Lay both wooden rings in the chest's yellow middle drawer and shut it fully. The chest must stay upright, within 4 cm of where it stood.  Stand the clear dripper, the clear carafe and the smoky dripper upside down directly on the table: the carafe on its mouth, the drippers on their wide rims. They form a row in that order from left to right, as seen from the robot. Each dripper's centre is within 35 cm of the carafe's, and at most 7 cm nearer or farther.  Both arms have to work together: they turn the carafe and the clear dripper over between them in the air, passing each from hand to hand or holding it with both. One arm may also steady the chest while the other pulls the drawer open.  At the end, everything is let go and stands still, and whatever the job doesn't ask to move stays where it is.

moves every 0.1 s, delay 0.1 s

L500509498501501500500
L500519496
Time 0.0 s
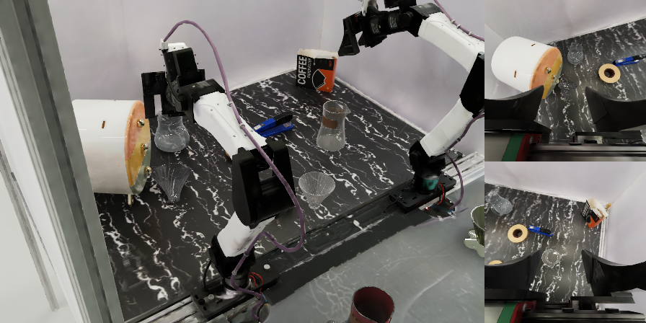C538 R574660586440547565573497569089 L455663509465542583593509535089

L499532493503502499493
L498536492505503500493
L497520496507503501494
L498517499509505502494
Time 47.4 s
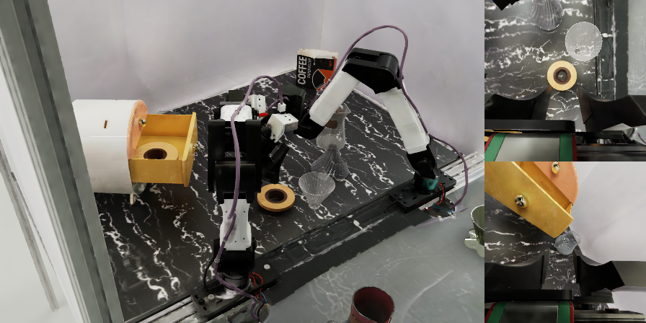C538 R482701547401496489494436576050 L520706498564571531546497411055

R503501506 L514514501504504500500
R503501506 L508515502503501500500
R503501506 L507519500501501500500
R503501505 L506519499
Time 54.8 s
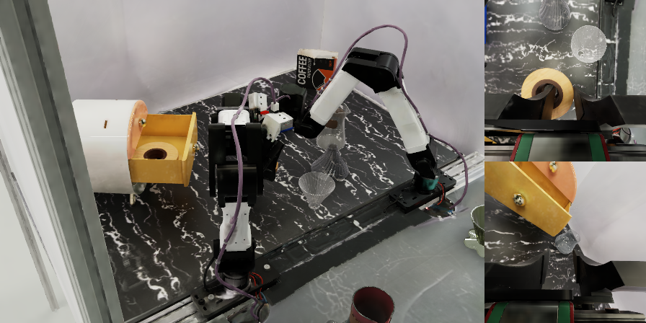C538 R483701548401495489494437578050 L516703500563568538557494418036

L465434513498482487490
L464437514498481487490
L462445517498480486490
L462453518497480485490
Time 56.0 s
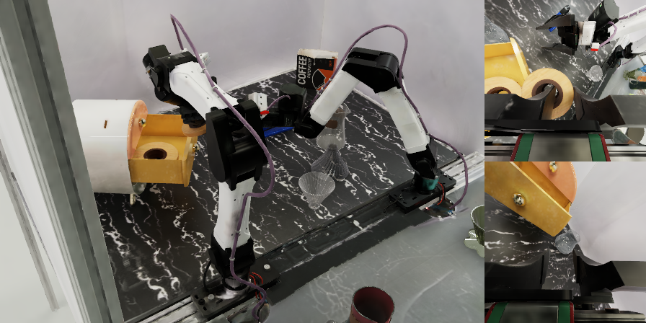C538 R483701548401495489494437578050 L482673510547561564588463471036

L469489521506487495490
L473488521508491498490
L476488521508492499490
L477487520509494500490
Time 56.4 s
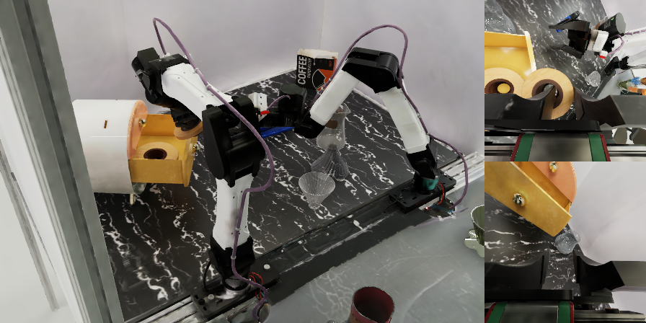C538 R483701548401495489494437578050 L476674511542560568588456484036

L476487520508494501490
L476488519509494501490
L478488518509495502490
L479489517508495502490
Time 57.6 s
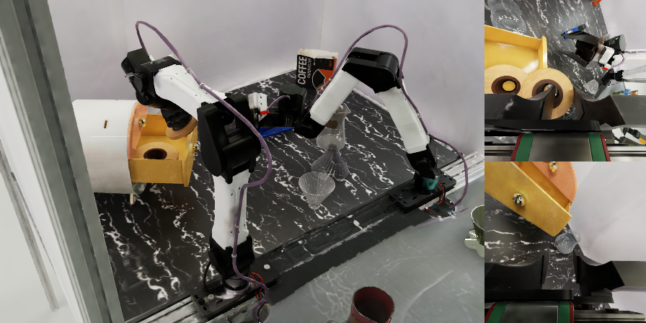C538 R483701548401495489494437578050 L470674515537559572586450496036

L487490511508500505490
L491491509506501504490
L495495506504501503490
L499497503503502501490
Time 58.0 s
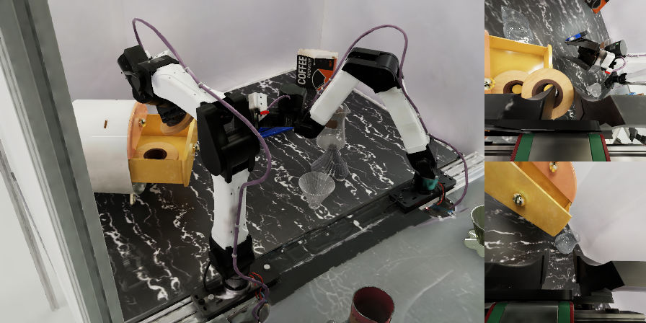C538 R483701548401495489494437578050 L466672517534556575588453495036

L502499501
L503500499
L503501499
L502502498
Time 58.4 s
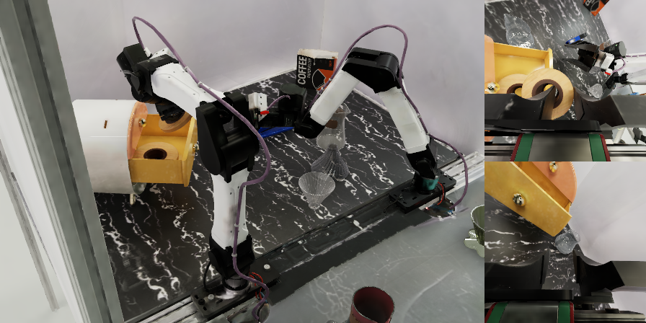C538 R483701548401495489494437578050 L466671518534555576589455493036

L502502498
L501502498
L501502498
L501502498
L501502498
L501502498
L501502498
L501501499
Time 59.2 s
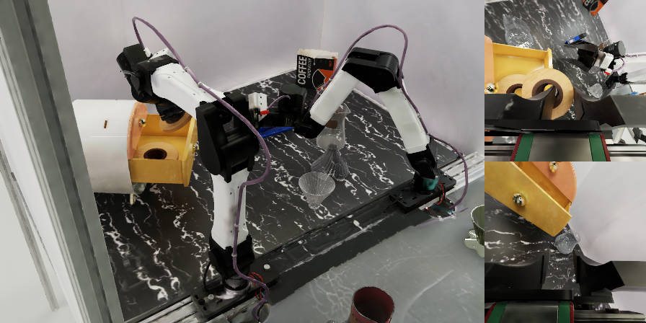C538 R483701548401495489494437578050 L466671518535554576589454492036

hold
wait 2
L497508497498501501490
L492516495496502502490
L488524494495503503490
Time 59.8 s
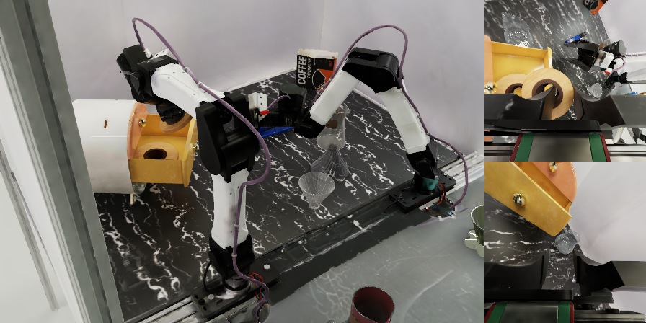C538 R483701548401495489494437578050 L466672518535555576589454492036

L485530494494503503490
L484531496494504504490
L484529497495503504490
L483526499496503505490
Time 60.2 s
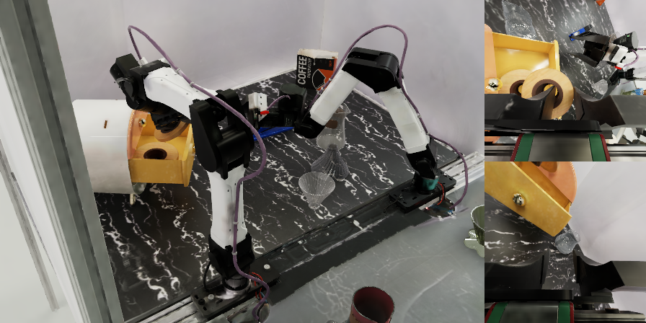C538 R483701548401495489494437578050 L462679516536558573589456492036

L483525500497503506490
L482526500497502507490
L482527500497502508490
L481526499496501511490
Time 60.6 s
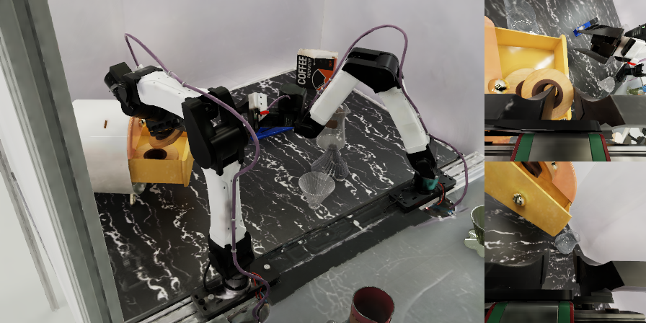C538 R483701548401495489494437578050 L459684516537560571590458489036

L480525500497500514490
L481523499497500517490
L482522498497499519490
L483518498497499521490
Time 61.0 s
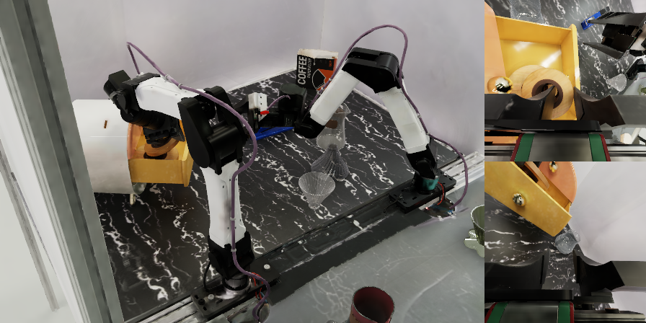C538 R483701548401495489494437578050 L456691515533565568593464489036

L484513499499499523490
L484507500500499523490
L486504501500499522490
L486504501500499519490
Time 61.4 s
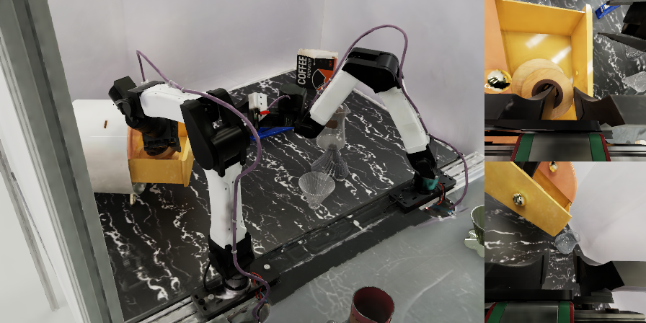C538 R483701548401495489494437578050 L453697513523571567597477491036

L486505501499499518490
L486506500499499517490
L486507499498498517490
L488506499498498514490
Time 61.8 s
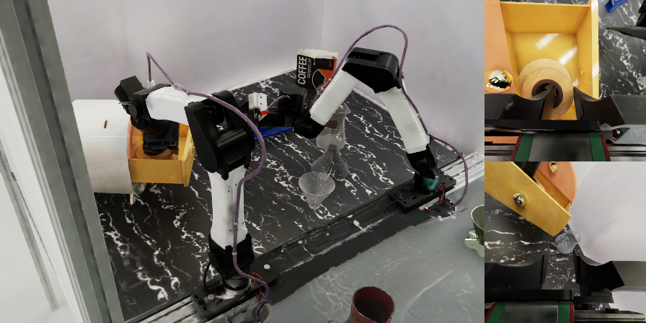C538 R483701548401495489494437578050 L452698513515573567599489490036

L490504499498498511490
L491503499498498508490
L493503499498498507490
L494502499498498506490
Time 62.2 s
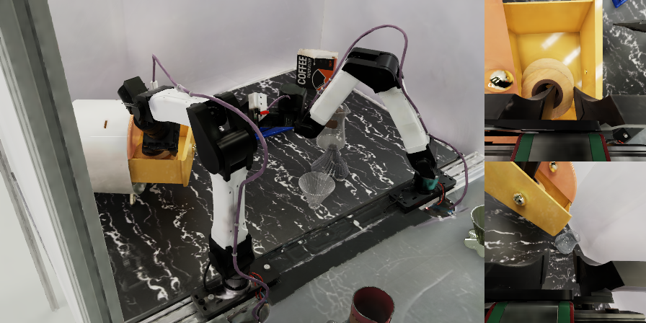C538 R483701548401495489494437578050 L450699513511573567599495489036

L495502499498498505490
L495501499498498504490
L496501499498498503490
L498500499
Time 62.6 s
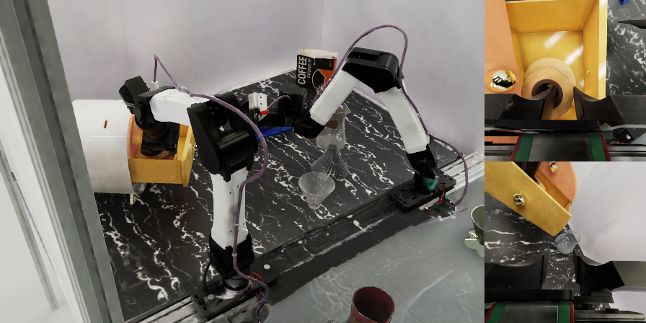C538 R483701548401495489494437578050 L449699513507574566600499491036

hold
hold
hold
hold
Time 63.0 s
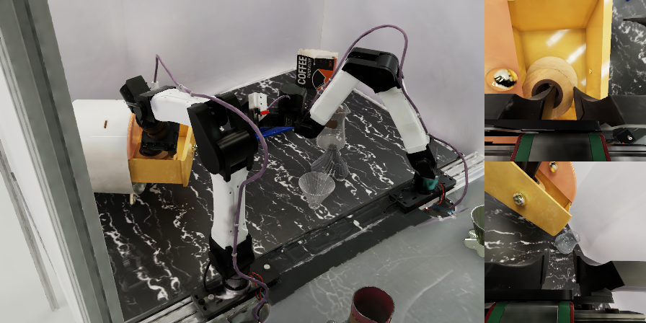C538 R483701548401495489494437578050 L449699513505575566600501491036

hold
L501499500501500499514
L501499500501500499511
R498495487497498500500 L501487500501500499510
R497490473494496500500 L502474501
R495488461491496500504 L503466499
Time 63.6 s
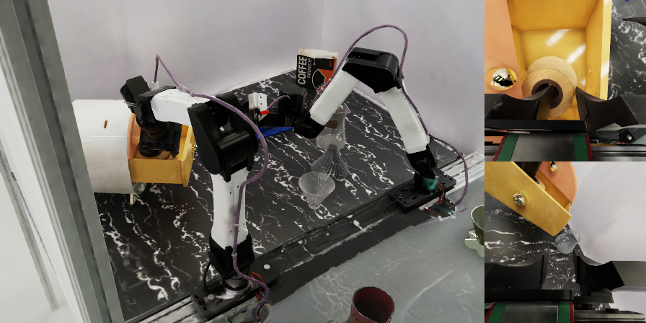C538 R483701548401495489494438578050 L449699513505576565600500492046

R494484449488496500500 L503461498501500498500
R495480446487497501500 L506465493500500497500
R499479464490499501500 L507477493499500496500
R500486469489505501500 L511482484498499492504
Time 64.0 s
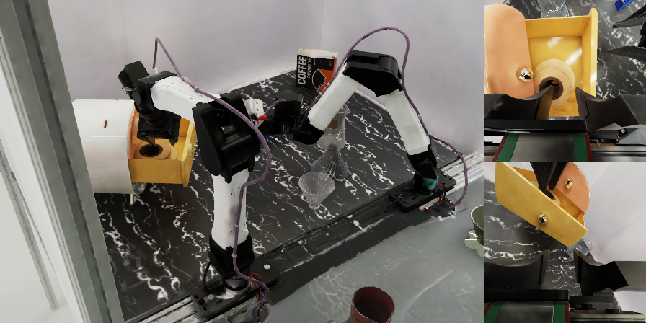C538 R480700533402496482488444582053 L449689512505575566600501492046

R499495470489509500500 L514482477498497489500
R498501464488512499500 L516479473499496487500
R493500465489513497508 L519474468500495486507
R490499477491516496508 L523474465500496484506
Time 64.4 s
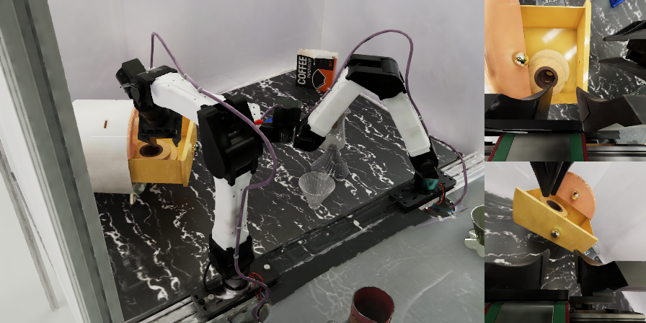C538 R478699522401495487491451587054 L452686506508577563600494496050

R487497490492519494506 L525476464499496482505
R487493498494517496500 L522482471499497484500
R493496501495512497500 L522485476499498484506
R499502504496508497500 L520487479499498485506
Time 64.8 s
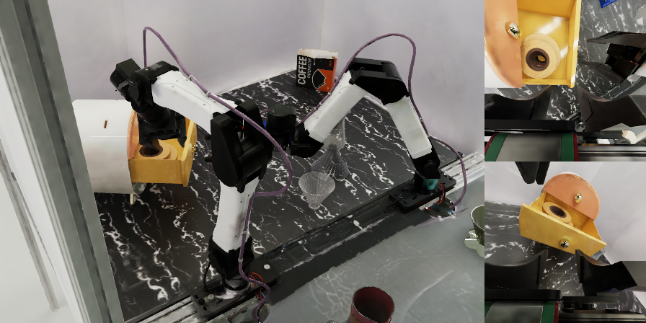C538 R474698516400498499500456590061 L457680495512577562598483502055

R501505505497505497500 L518486481500498487500
R501501502498503499500 L515485484501499489500
R500499500498502500500 L514486487502500490500
R500497500 L512487490502500492500
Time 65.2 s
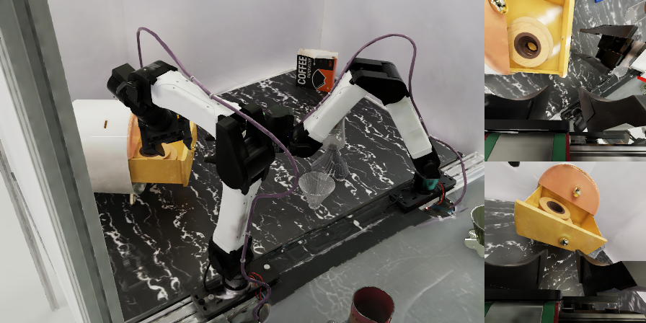C538 R474700517400501503503456590061 L460678489518578561596473507060

R500497499 L510489492502501493500
R500497498 L510489494503501494500
R500496497 L509488494503501494500
R500496497 L508488494503501494500
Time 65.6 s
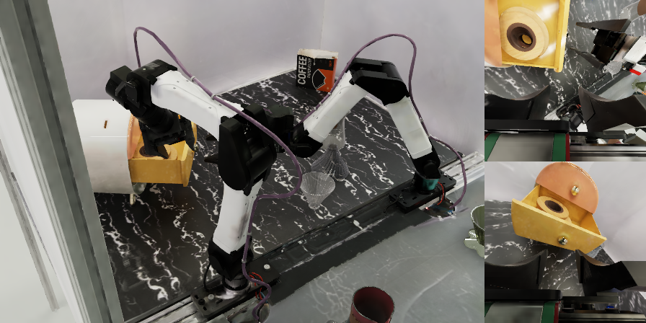C538 R474700517400502505504458591061 L462677486520578560595469509060

R500496497 L507489496503501495500
R500496499 L505491499504501496500
R500496500 L504492501504502497500
R500497500 L503493502504502497500
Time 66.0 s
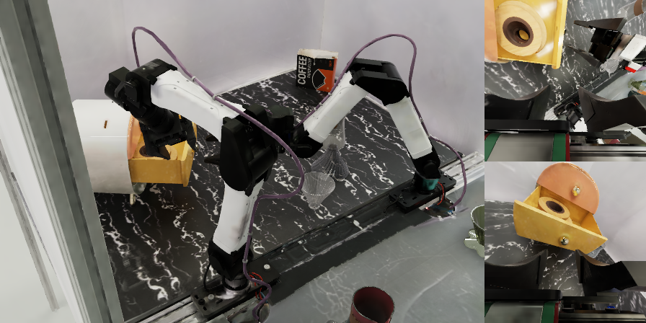C538 R474700517400502505504458591061 L464676484522577560594466510060

R500497500 L503493502504502497500
R500497500 L503493503504502497500
R500497500 L502494503503501498500
R500497500 L501496503
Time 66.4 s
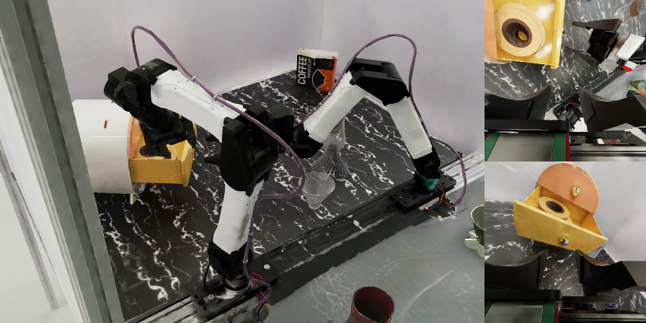C538 R474700517400501505504458591061 L464675484523576561593465508060

R500497500
R500497500
R500497500 L499502500
R500497500 L499502500
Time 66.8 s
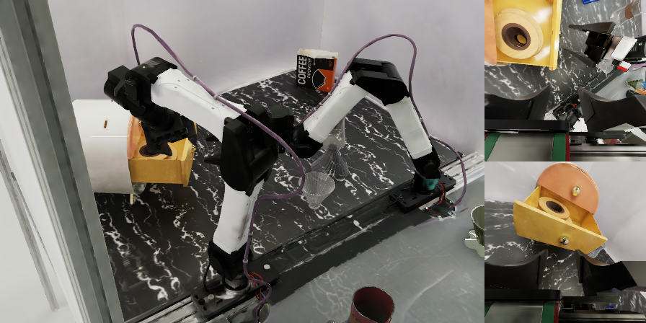C538 R474700517400501505504458591061 L465674484524575562593464507060

R500497500 L499502500
R500497500
R500497500
R500497500
R500498500
R500498500
R500498500
R500498500
R500498501
R500498500
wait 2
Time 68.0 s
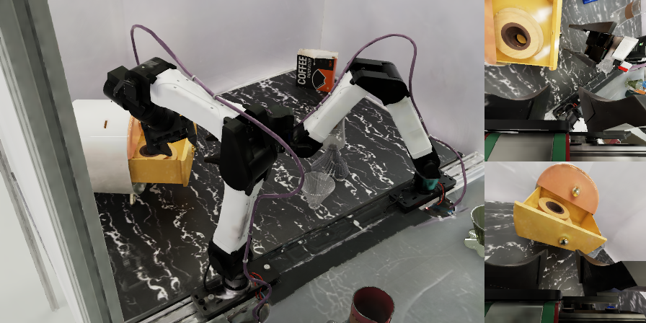C538 R474699517400501505504458591061 L465674485524575562593464507060

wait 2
R491499502
R482499503
R473500504
R470513506500500498500
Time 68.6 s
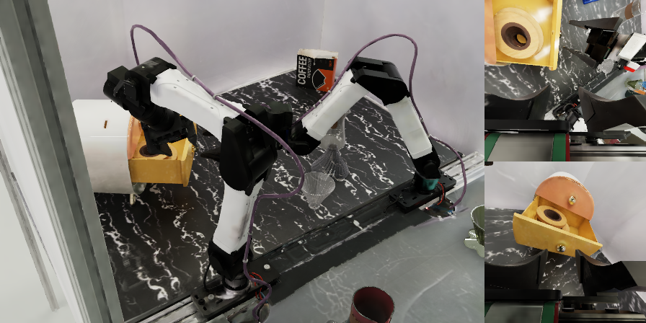C538 R471692517400495505506458591061 L465674485524575562593464507060

R468533508500500493500
R467546507500500489500
R463546507500500488500
R460542508500500489500
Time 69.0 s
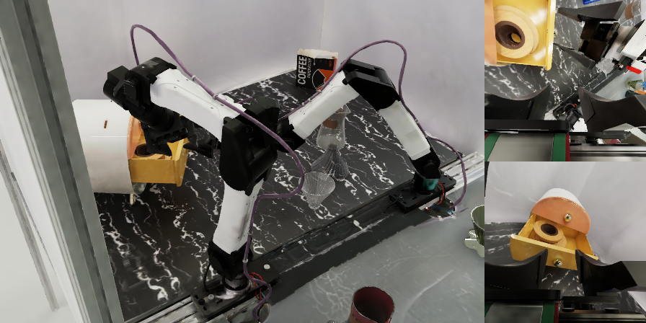C538 R460688516401490505508459591061 L464674485524575562593464507060

R459540508500500490500
R459540508500500490500
R462541509500500489500
R465542509500500489500
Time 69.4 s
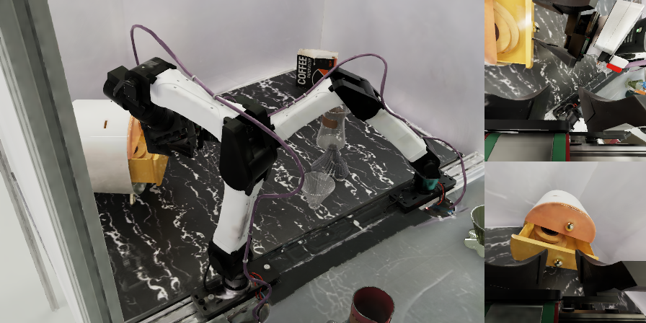C538 R447688517401490505508459591061 L464674485524575562593464507060

R477542508500500489500
R482544508500500489500
R484545508500500489500
R482544508500500490500
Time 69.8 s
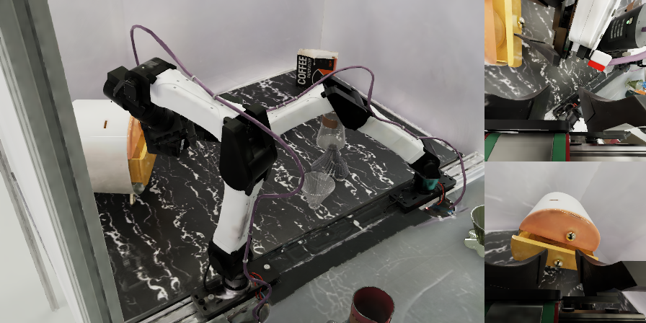C538 R440687517400491505508459591061 L464674484524575562593464507060

R483544508500500491500
R485544508500500490500
R487544508500500490500
R488545508500500490500
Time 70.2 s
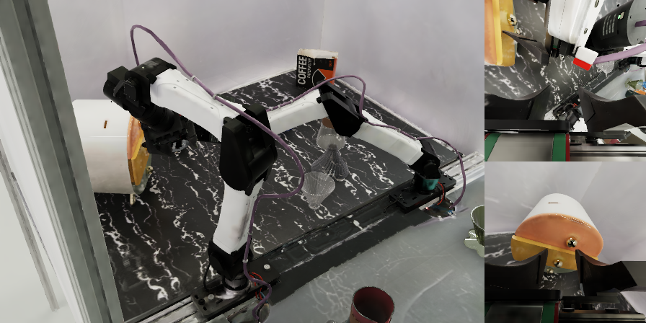C538 R435687517401491505508459591061 L464674484524575562593464507060

R489545508500500490500
R489545508500500491500
R489545508500500491500
R492545509500500491500
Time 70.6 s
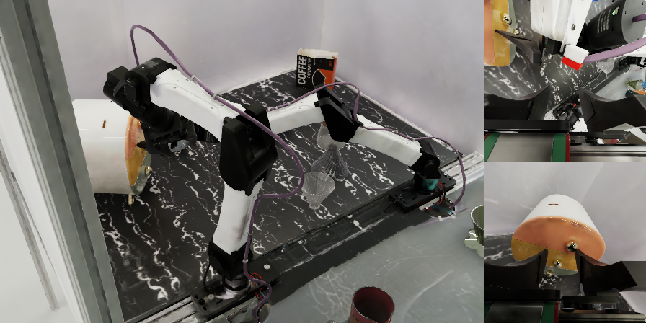C538 R432687516400491504507458591061 L464674484524575562593464507060

R495545510500501490500
R497546510500501490500
R497546511500501490500
R497546510500501491500
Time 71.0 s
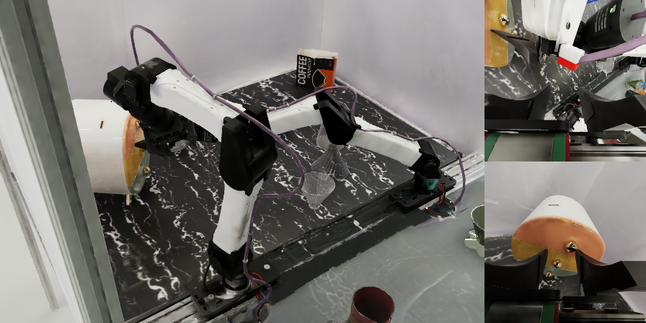C538 R431687516400492503507458591061 L464674484524575562593464507060

R497546510500501491500
R498545509500501491500
R499539508500501492500
R500525504500500494500
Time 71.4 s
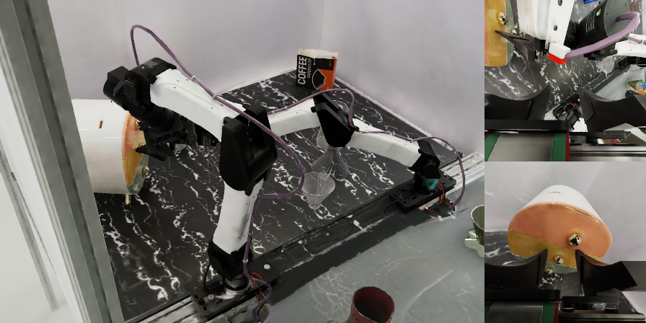C538 R430695518400496505506458591061 L464674484524575562593464507060

R501505499
R501489495
R500485494500499504500
R500485495500499504500
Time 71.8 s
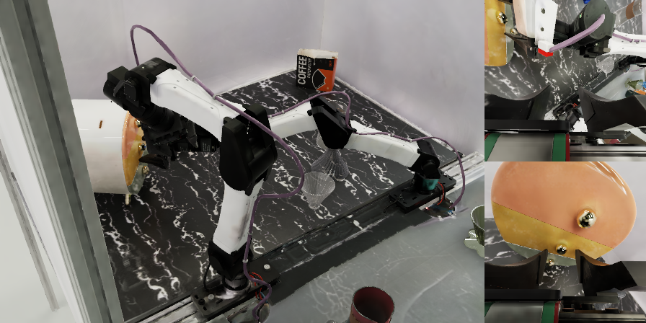C538 R430703521400503505503458590061 L464674484524575562593464507060

R500483497500500504500
R500484498500500504500
R500484498500500503500
R500485498500500503500
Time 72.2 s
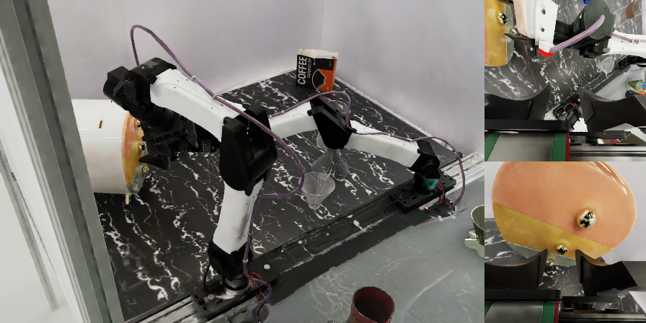C538 R430702520400502505504458591061 L464674484524575562593464507060

R500487498
R501487498
R501488499
R501489499
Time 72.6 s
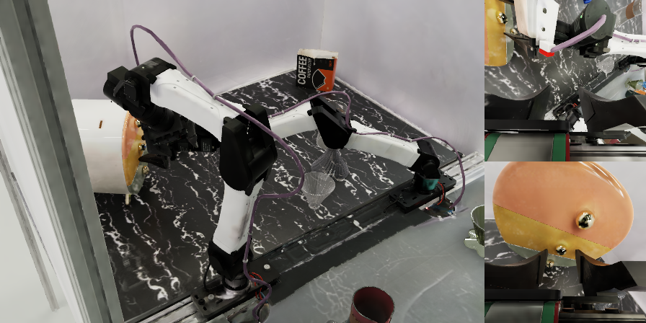C538 R430701520400501505504458590061 L464674484524575562593464507060

R500492499
hold
R500504499
R500506499
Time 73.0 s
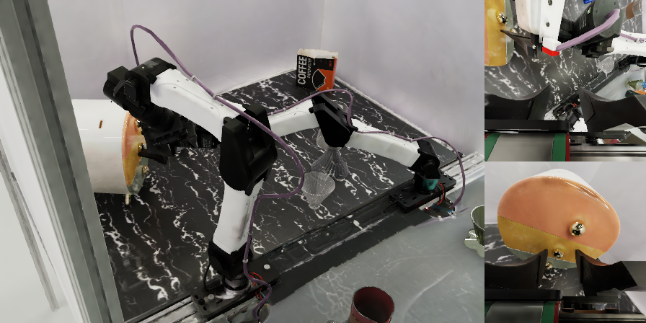C538 R431698520400499505505458590061 L464674484524575562593464507060

R500506499
R504505499
R508505499
R515504498
R520495497
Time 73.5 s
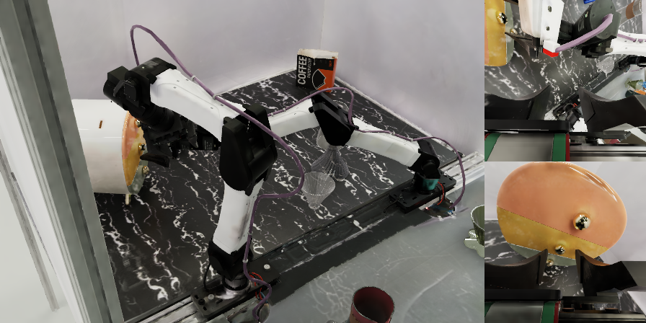C538 R432701520400502505504458591061 L464674484524575562593464507060

R525486497500500504500
R528480497500500506500
R534481496499497501500
R538485496499495496500
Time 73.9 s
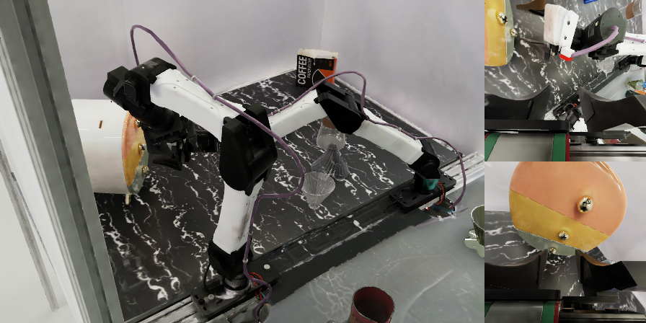C538 R441703519400505505502458591061 L464674484524575562593464507060

R541490495499491489500
R541492494498489485500
R542501495498487479495
R544513496498486475495
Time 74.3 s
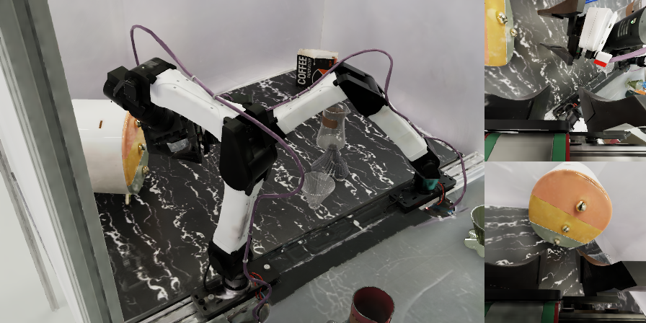C538 R453696516401512497492458591061 L464674484524575562593464507060

R547524499498487471494
R550532501498487468500
R553534499498486467500
R555534497498485466500
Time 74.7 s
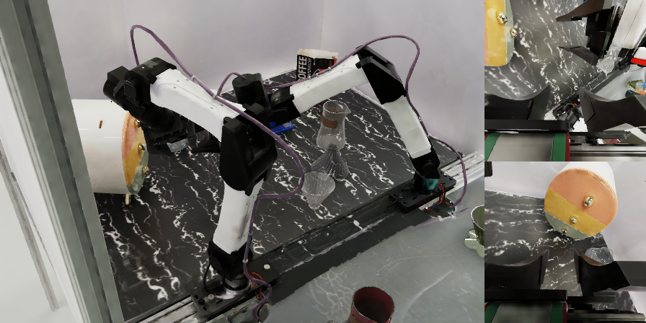C538 R465693514406531485474463589055 L464674484524575562593464507060

R557533496498485466495
R558530496498485466495
R558525496498485468494
R557518496498485469500
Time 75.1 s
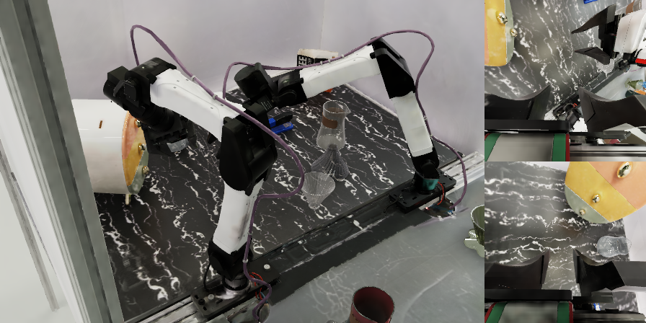C538 R480699513421555474454474585050 L464674484524575562593464507060

R559514496497484470495
R560512495497484470500
R562513495497484469500
R564514495496485468500
